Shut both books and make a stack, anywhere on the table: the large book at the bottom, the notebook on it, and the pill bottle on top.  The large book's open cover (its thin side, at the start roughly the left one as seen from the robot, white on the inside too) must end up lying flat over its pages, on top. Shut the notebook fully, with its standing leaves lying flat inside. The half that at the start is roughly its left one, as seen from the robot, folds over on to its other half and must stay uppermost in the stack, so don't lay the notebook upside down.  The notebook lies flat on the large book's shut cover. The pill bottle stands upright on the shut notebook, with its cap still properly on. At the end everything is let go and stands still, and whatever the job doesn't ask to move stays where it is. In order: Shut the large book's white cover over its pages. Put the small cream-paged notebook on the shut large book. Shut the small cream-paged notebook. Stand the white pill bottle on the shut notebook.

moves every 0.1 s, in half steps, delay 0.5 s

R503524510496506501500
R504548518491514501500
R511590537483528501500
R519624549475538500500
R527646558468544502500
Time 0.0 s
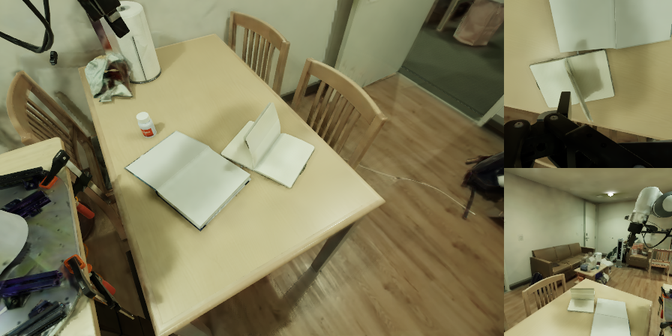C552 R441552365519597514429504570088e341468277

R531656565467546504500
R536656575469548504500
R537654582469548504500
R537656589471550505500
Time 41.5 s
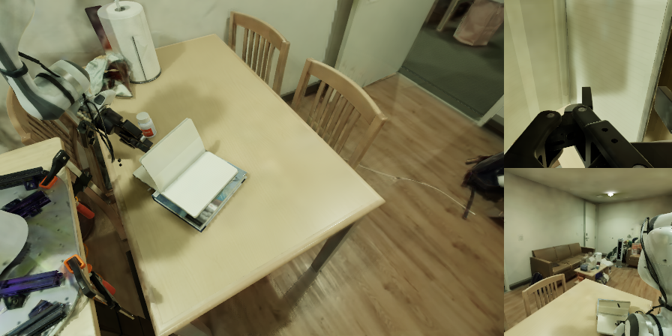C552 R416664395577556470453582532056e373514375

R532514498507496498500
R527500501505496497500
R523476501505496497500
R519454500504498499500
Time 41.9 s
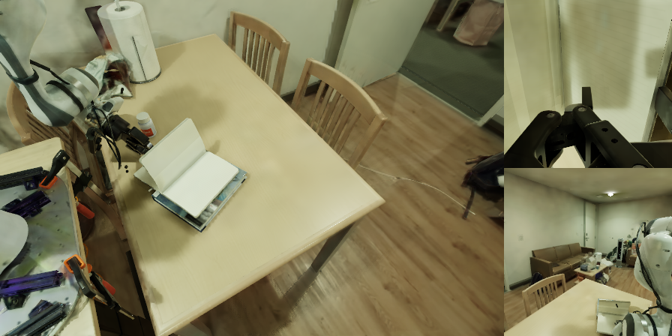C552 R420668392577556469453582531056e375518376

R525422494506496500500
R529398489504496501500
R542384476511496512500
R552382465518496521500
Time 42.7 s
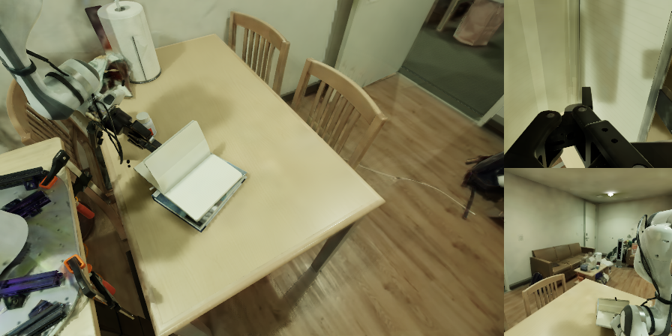C552 R424659393577556469453582533056e377509373

R559452433533504570500
R555464438533502570500
R547480448529502563500
R536490464524500548500
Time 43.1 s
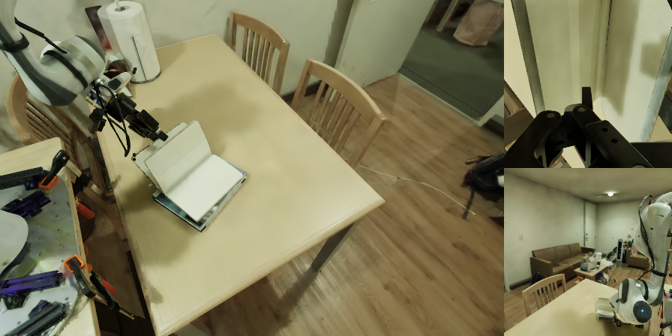C552 R435645388561576479437563545056e388489357

R527500471520500541500
R517502482518498536500
R516514484519498538500
R517516487518496534500
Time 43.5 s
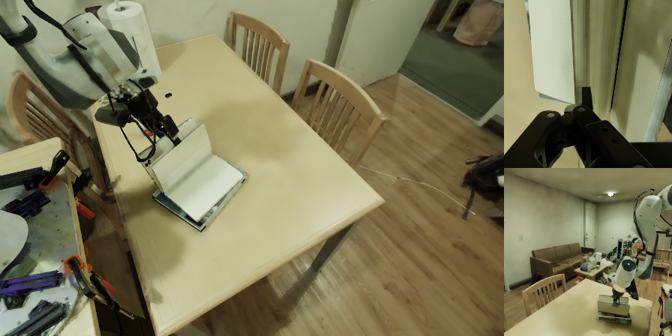C552 R444640379533594489423533554056e401479341

R524532481518498540500
R519534487516498535500
R535554489522498541500
R551570488529500546500
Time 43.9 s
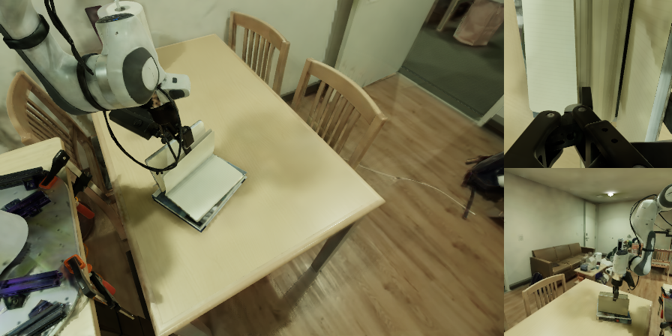C552 R450639373511599498419510558056e412478328

R560590486529500544500
R565604490531502540500
R555608500527504532500
R545606511523504527500
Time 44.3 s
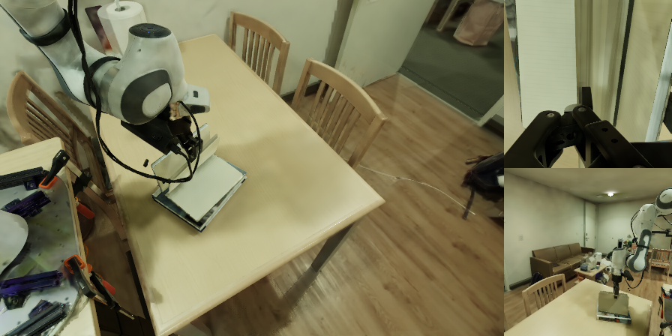C552 R453640368493600505418492557056e423482312

R542586512517502518500
R544568508511502512500
R544544502506502508500
R546526495
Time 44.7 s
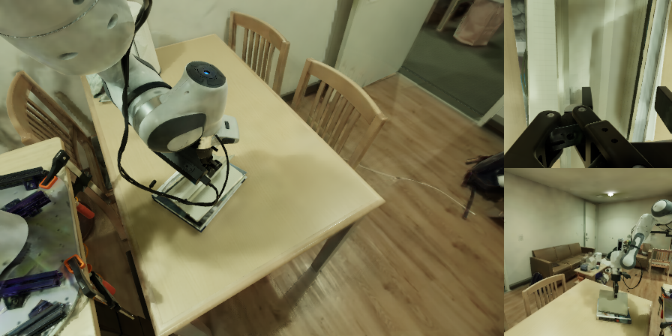C552 R462651360472595517422468554056e437496294

R535516497
R522514499
R509514505
R502514507
